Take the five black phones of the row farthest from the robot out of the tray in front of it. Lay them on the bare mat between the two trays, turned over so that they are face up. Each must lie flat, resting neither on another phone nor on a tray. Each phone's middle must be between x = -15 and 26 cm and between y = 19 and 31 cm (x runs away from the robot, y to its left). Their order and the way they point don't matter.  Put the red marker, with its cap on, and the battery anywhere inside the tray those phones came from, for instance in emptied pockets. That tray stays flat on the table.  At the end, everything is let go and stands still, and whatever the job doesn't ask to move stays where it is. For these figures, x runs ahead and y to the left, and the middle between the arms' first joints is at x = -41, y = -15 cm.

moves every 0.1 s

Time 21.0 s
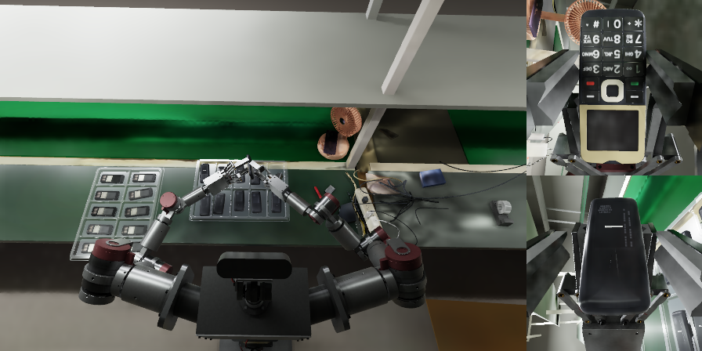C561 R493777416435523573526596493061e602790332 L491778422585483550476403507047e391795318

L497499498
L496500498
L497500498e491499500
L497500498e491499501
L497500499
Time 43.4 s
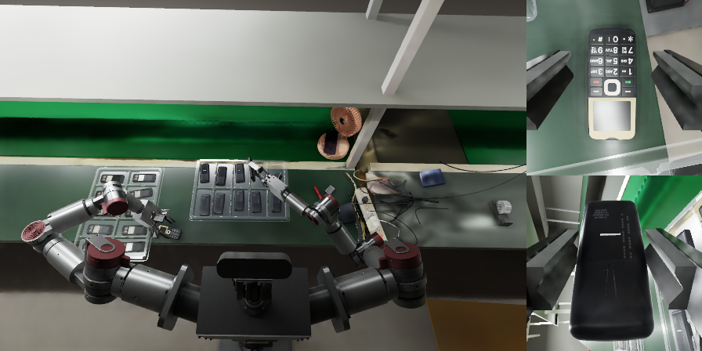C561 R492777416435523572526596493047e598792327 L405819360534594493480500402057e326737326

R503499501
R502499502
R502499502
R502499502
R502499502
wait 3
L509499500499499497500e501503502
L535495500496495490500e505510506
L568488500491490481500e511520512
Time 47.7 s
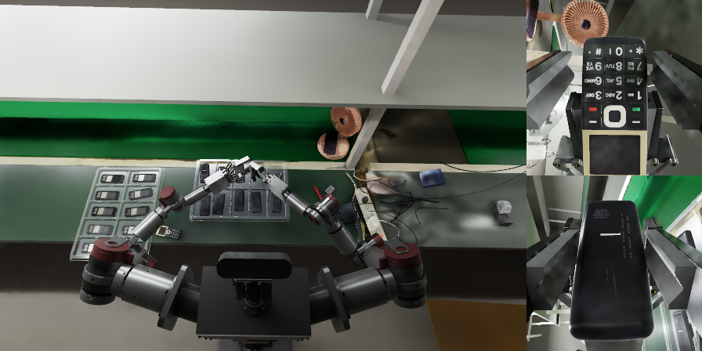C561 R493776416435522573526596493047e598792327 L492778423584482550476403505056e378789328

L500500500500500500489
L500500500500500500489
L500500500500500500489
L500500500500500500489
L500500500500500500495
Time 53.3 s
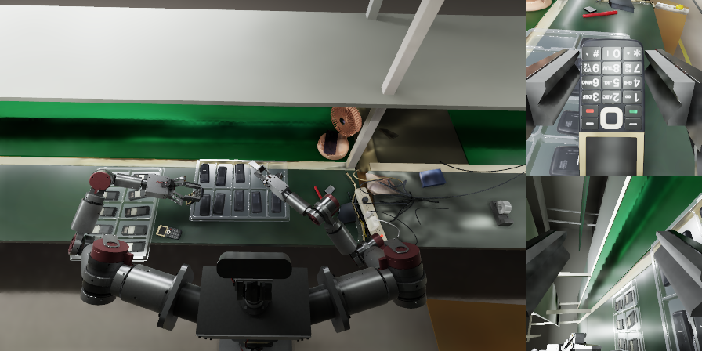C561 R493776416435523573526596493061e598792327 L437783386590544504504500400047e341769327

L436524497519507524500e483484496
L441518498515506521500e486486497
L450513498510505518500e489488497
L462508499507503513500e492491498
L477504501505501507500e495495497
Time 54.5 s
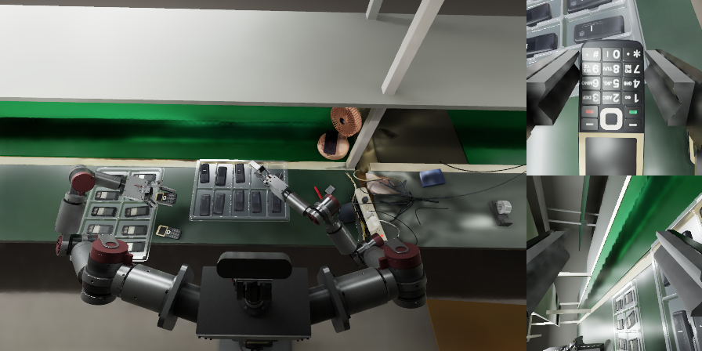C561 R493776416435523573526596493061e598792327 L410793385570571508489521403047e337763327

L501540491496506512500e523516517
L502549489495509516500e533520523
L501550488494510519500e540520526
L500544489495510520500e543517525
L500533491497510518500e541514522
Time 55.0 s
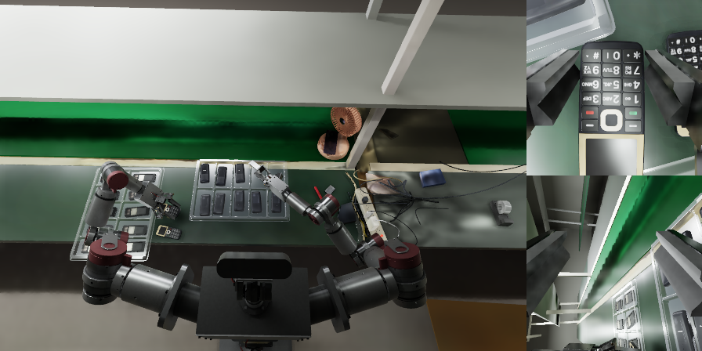C561 R493776416435523573526596493061e598792327 L408817379543590492469506405047e352772337

L501522494498508514500e535510517
L501511497499504509500e523505511
L501503499499501504500e510502505
hold
hold
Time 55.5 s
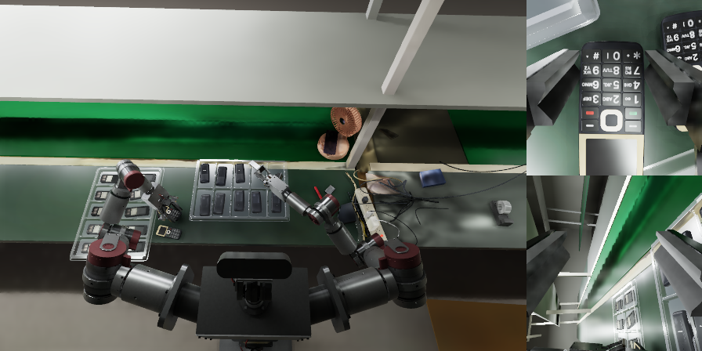C561 R493776416435523573526596493061e598792327 L408821378532594488463500407047e361774341

hold
hold
L501506500
L501512500
L500511499
L499511499
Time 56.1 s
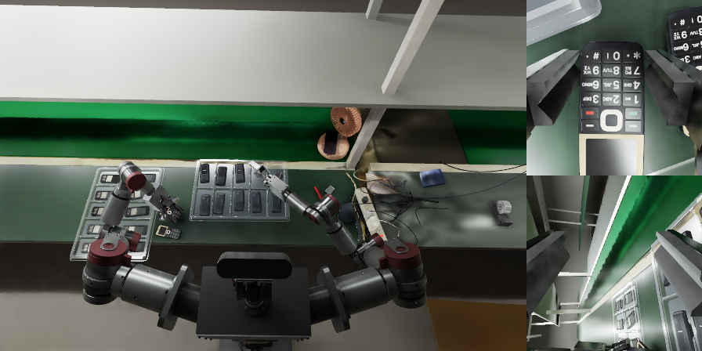C561 R493776416435523573526596493061e598792327 L409824378532594488464501407047e361775340

L500512500e493501494
L500511500e493500495
L498509499
L499506499
L500504500
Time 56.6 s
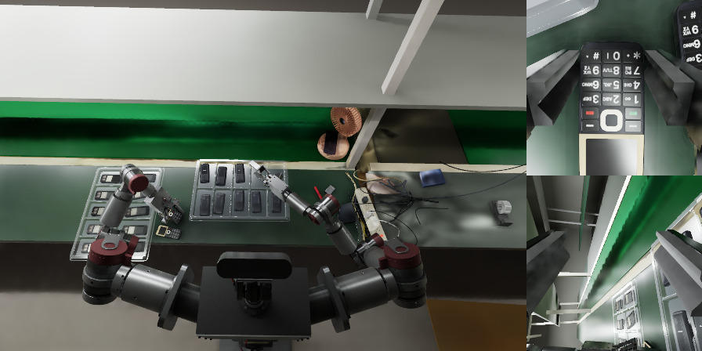C561 R493776416435523573526596493061e598792327 L409829378532594488464501407047e360776338

L500502500500500500514
L500501500500501500511
L500501500500501500507
hold
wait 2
L500494500
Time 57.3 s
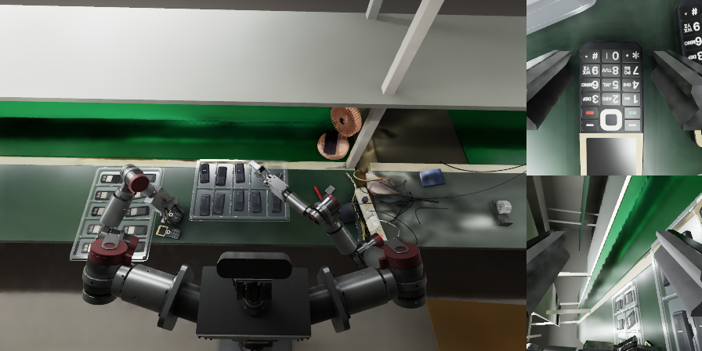C561 R493776416435523573526596493061e598792327 L409829378532594488463500407057e360776338

L500489500
L501487500
L500486500
L500486501
L500486501
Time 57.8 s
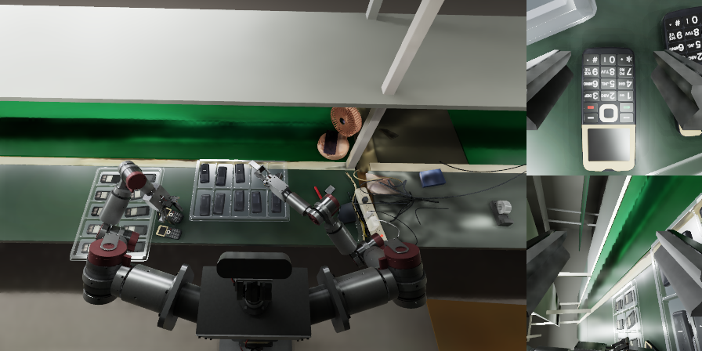C561 R493776416435523573526596493061e598792327 L409823377532594487463499407057e360774340

L500486501
L500486501e492490504
L500492500493478503500e493493502
L499498501486456506500
L500500500484451506500
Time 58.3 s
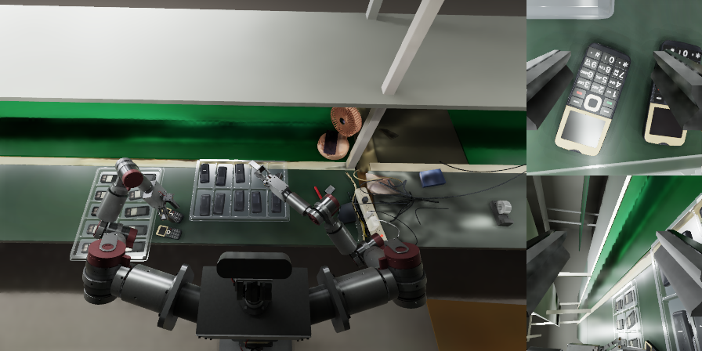C561 R493776416435523573526596493061e598792327 L408819378532594488507485401057e359771342

L501500500483451506500
L501500500483452506500
L501500500484452506500e498499500
L500500499484451507500e495498499
L498500500483451507500
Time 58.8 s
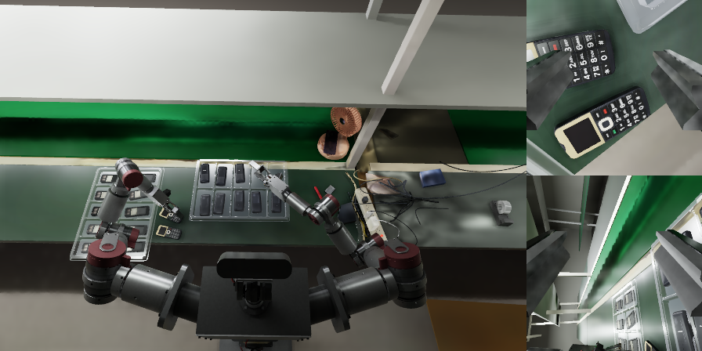C561 R493776416435523573526596493061e598792327 L408819378532594488585466459057e360772342

L500500500491474503500
L501500500499496500500
hold
hold
R502502500e500500500
R508506502501500496500e503501499
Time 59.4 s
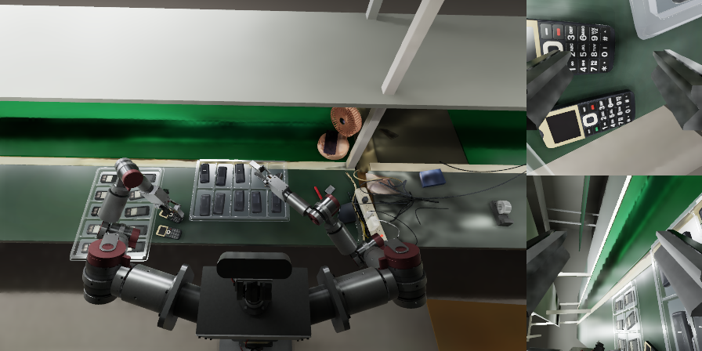C561 R494777417435523573527596494061e599792326 L408819377532594487590466472057e361773342

R518513504502501492500e507502498
R526520506502501489500e512503496
R535526506503500486500e516503494
R542529506503500483500e520503493
R548533504503499480500e522503492
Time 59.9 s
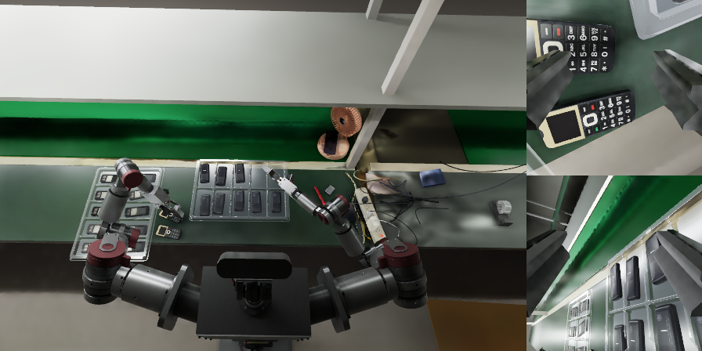C561 R510788419442534574551586500061e606794324 L408819377532594487590466472057e361773342

R552534502503498479500e525503490
R555536499503497478500e527502489
R558536496503496476500e528501488
R559534492503495475500e528500488
R559532490502493475500e528498488
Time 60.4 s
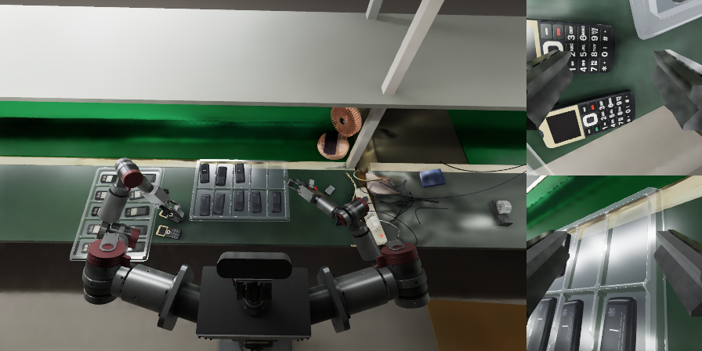C561 R539806417455552573583555512061e620794318 L408819377532594487590466472057e361773342

R558530488502492475500e528497488
R555526485501492476500e527496488
R552523483501491477500e525495488
R547519484501491479500e524495488
R542517484500492482500e521494490
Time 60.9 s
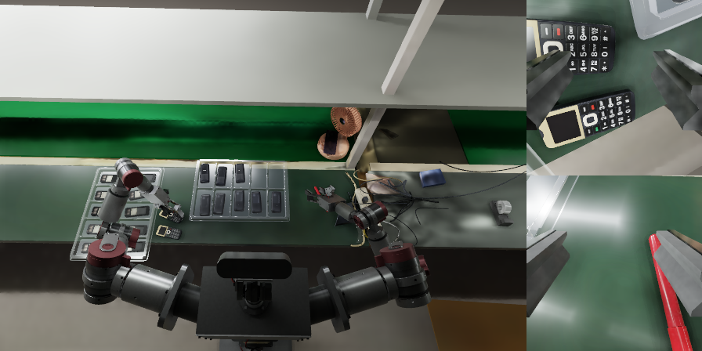C561 R565817409468566568594516529061e632792312 L408819377532594487590466472057e361773342

R536513485499492484500e518494492
R529510487499493487500e515495494
R521506491500495491500e511496494
R513504495500497495500e506498496
R505502498e502499499
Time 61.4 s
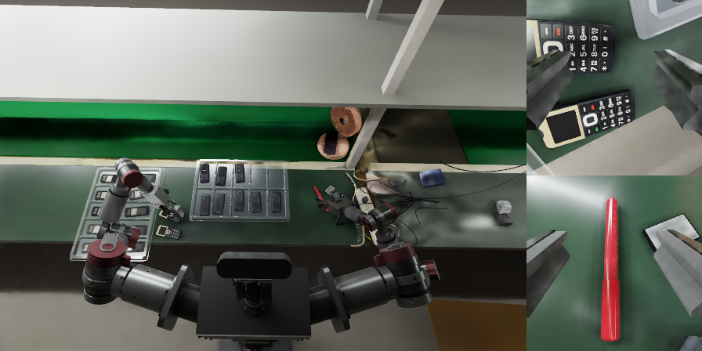C561 R576821405474572565593500538061e638790309 L408819377532594487590466472057e361773342

hold
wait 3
L502500501e501499501
L506500503500499502500e504498504
L511500507501498503500e507496508
L518500511502498504500e510494510
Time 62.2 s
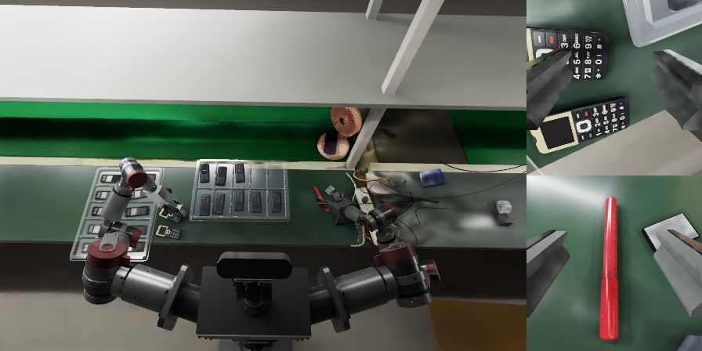C561 R576821404474572565593500538061e638790309 L411819379529595489591469474057e363772344

L523501514502497505500e513492514
L528500518504497505500e516490516
L532499520505496506500e519488518
L535498521507495507500e522485520
L537497523508495508500e525482520
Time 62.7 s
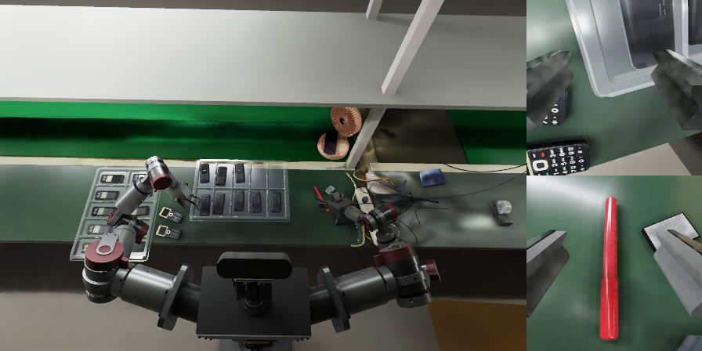C561 R576821404474572565593500538061e638790309 L425820387520598497596480480057e371767352

L539497525510495508500e527479521
L540495526512495507500e529477519
L540494526513495507500e530476518
L540493527515495507500e532473517
L539491528517495506500e532472515
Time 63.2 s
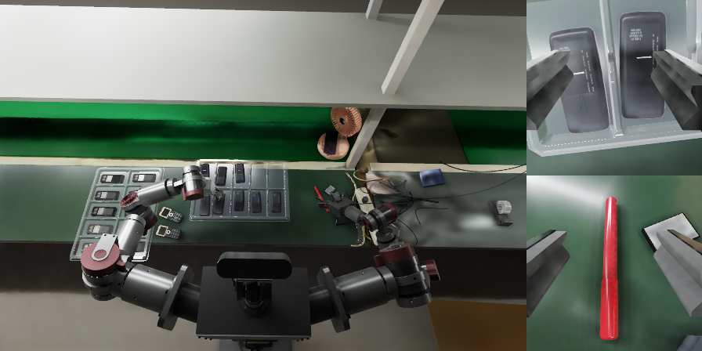C561 R576821404474572565593500538061e638790309 L447818401504597522600498491057e388753362

L537490529518495504500e532471512
L535489529518496503500e531471509
L532487529518497503500e532470507
L529485529519497502500e532471504
L526484529519498501500e530472502
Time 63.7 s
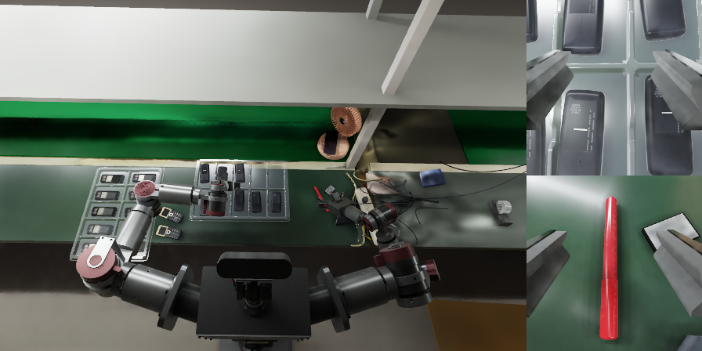C561 R576821404474572565593500538061e638790309 L463813416496585552600504501057e403739366

L523484529518499501500e528473500
L520483528517499500500e527475498
L518482527516500500500e524478497
L514482525514500500500e521481496
L511483522513500500500e518483496
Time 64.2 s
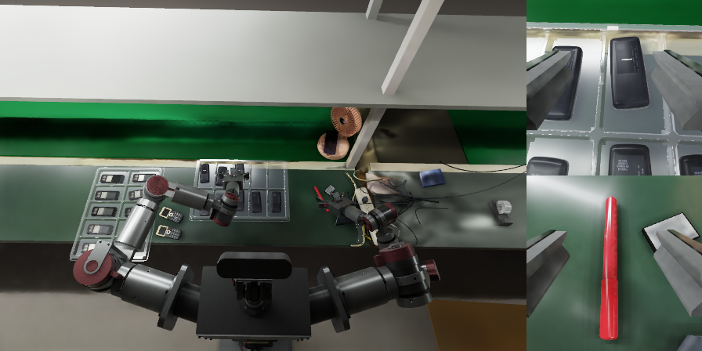C561 R576821404474572565593500538061e638790309 L472807428495569572600502505057e414729365

L509485518511501500500e515485496
L507487515508501500500e511488497
L505490512506500499500e507492498
L503494507504500499500e504495499
L501497502e501498500
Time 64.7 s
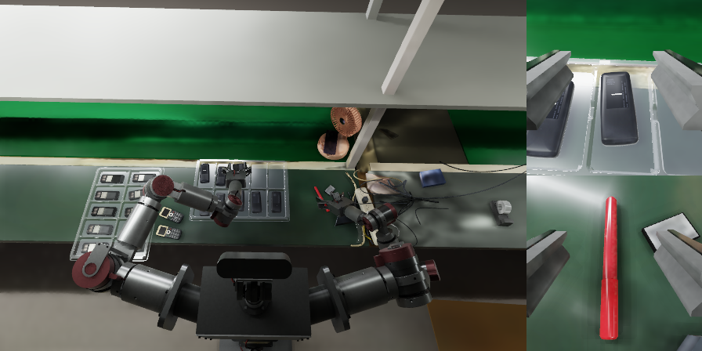C561 R576821404474572565593500538061e638790309 L474801435496558581600500505057e420724363

hold
hold
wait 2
L502515500e505510498
L506547499e515531492
L510570494e522547486
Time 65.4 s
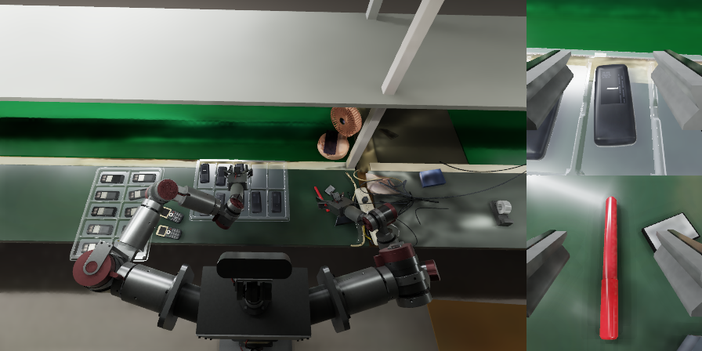C561 R576821404474572565593500538061e638790309 L476812436496557582600500505057e423729362

L510560490e519540485
L506529492e509519492
L502507497
hold
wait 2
L500504501500500500489
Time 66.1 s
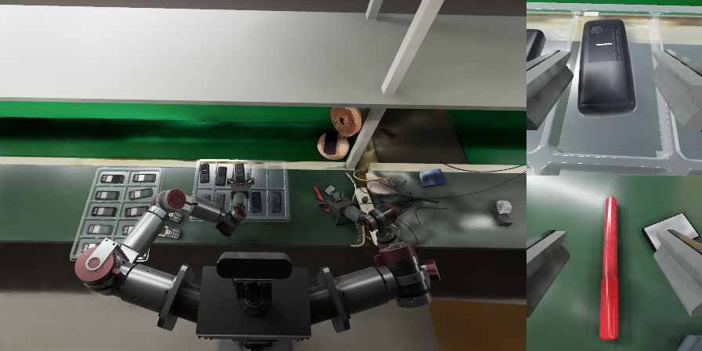C561 R576821404474572565593500538061e638790309 L478824434496558581600501505057e427739359

L501508501500500500489
L501509500500500500493
L500509499
L500506499
L500502499
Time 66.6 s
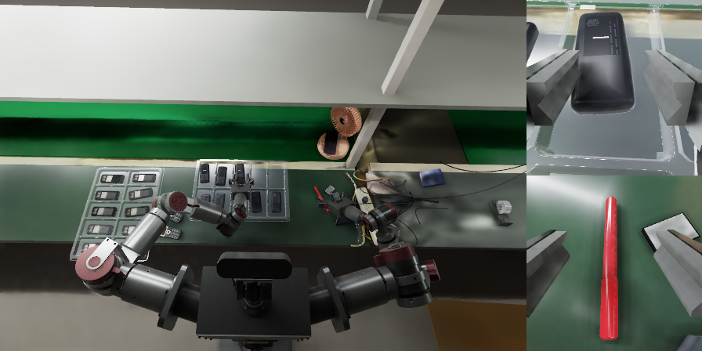C561 R576821404474572565593500538061e638790309 L478826434496558582600500505047e428741357

L501500500
L502500500
L503500499500500500493
L504500499500500500493
L505500499499500500491
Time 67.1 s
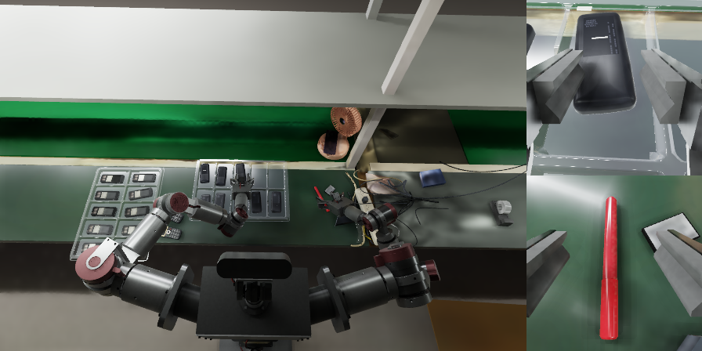C561 R576821404474572565593500538061e638790309 L479826434496557582600500505042e429741357

L505501498499501500494e500506498
L503499499e498506499
L500499499
L499493499
L499488500
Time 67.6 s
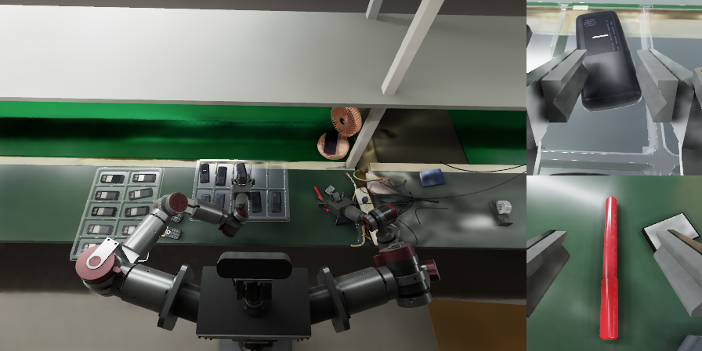C561 R576821404474572565593500538061e638790309 L480825433496558581600501504036e428742357

L500490501
L496491502500499500521
L493490502500499500521
L492490503500500500514
L495494502
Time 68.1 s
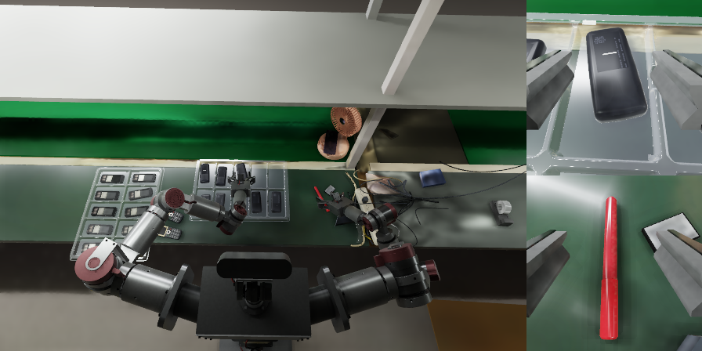C561 R576821404474572565593500538061e638790309 L478820434496558581600501505056e426738359

L498498502
hold
hold
L500504504e502503499
L499511512e503509497
L498513514e503510496
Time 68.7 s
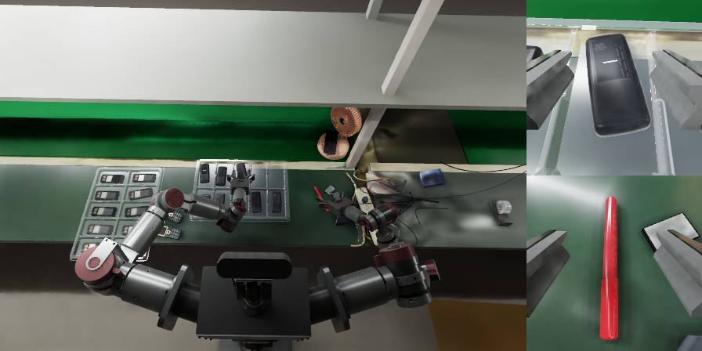C561 R576821404474572565593500538061e638790309 L478821437496558581600500504056e425739359

L499508506e502506497
L500503501
hold
hold
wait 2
L499502505500500500495
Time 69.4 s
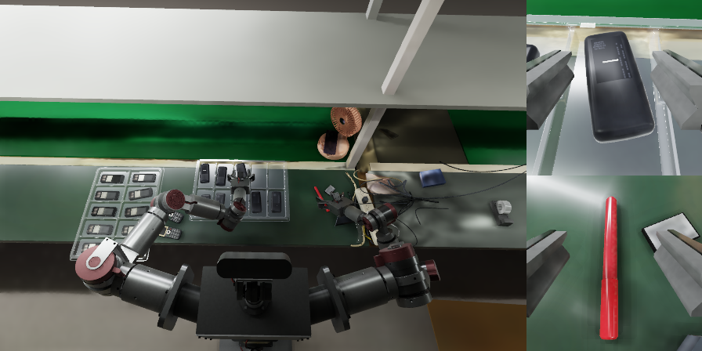C561 R576821404474572565593500538061e638790309 L478823439496558581600500504056e426740359

L499504511500500500495
L499505512
L499506506
L500507501
L500507499
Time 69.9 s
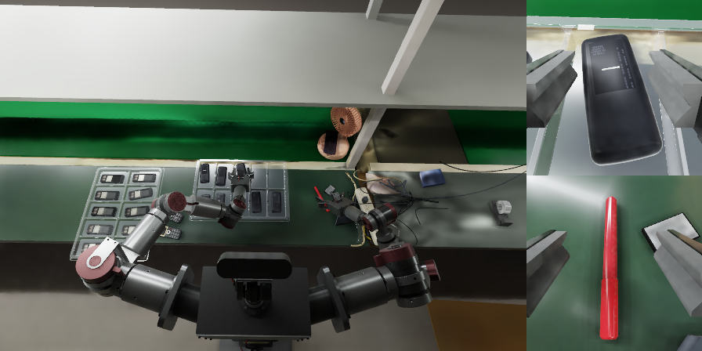C561 R576821404474572565593500538061e638790309 L478826442496558581600500504052e426743358

L500507499
L500507500
L500506500
L500505500
L500504500
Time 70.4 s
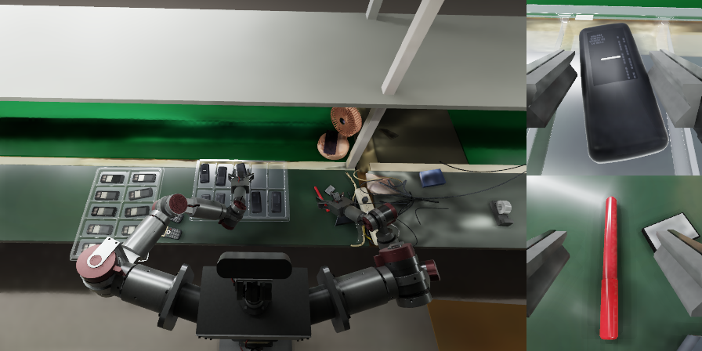C561 R576821404474572565593500538061e638790309 L478829442496558581600501504052e427745357

L500503499
L500502499
L500501500500500500495
L500501500500500500495
L500500500500500500489
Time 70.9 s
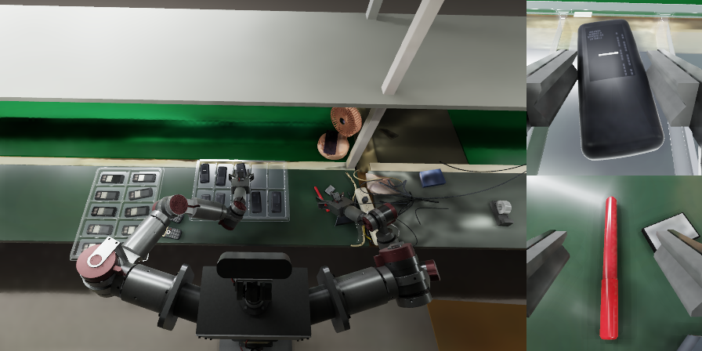C561 R576821404474572565593500538061e638790309 L478829442496558581600500504049e427745356

L500500500500500500489
L499500500500500500495
L499500500500500500495
L500496500500502500495
L501492500501504500505
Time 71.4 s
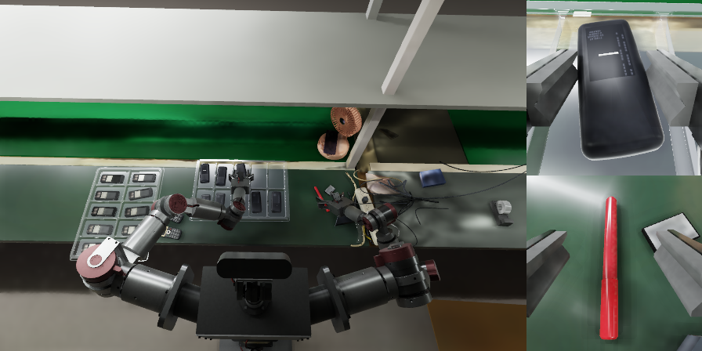C561 R576821404474572565593500538061e638790309 L478829442498558581600501502049e426744357

L499489500501504500500
L499486501500504500500
L499485502
L498485502e493495504
L499485501e495496503
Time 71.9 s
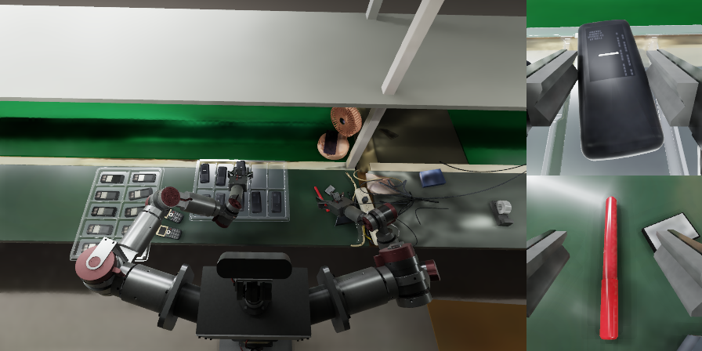C561 R576821404474572565593500538061e638790309 L478822442501558581600501498049e421740361

L499487500
L500492501
L500497501
hold
hold
L477496510501494501500e494501502
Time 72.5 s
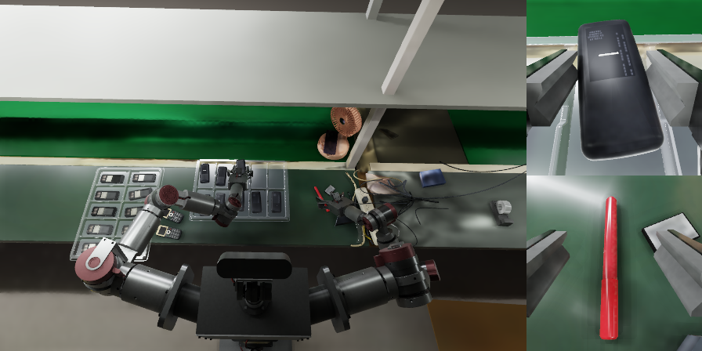C561 R576821404474572565593500538061e638790309 L476820443500558582600501499049e419739362

L417488531501479505500e478505507
L347485539499464510500e459509510
L391493522498475506500e470506507
L381496504495473507500e467507505
L352495488492466510500e461509504
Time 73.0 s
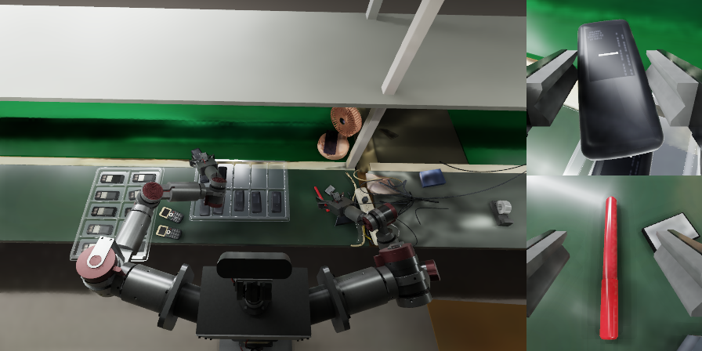C561 R576821404474572565593500538061e638790309 L415813453454557568587516546049e405741365

L375497482493470508500e466507502
L448501488497487503500e485503500
L490501497
hold
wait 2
L500500500485514513500
